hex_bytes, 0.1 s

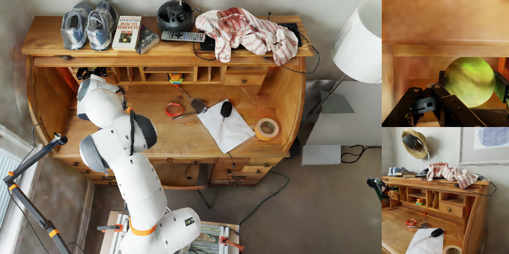R -476 936 828, -14 14 98, -99 2 -15, 63. Camera 1218, 0 89 45, 100 0 0

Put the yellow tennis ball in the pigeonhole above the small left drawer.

7FD7FE825800800800BF5
